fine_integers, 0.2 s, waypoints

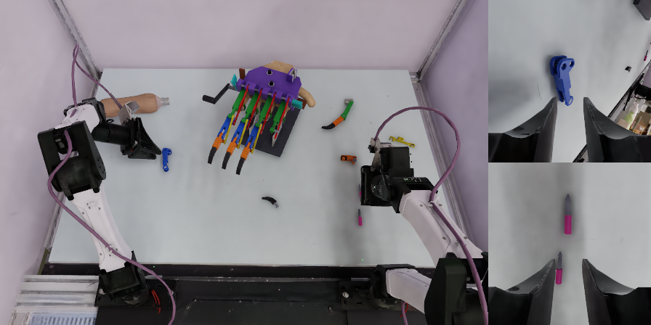R 245 -301 64, 50 0 -87, 0 -100 0, 28. L 400 312 45, 22 -75 -63, 1 -64 77, 27. Camera -174 18 958, 51 2 -86, 2 -100 -1
24513,-30137,6393,-30323,70,-8155,2849,40035,31194,4484,22585,1235,2492,2711

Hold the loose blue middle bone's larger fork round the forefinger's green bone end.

24517,-30157,6394,-30326,69,-8146,2890,39424,32132,5567,22593,1203,2453,2775
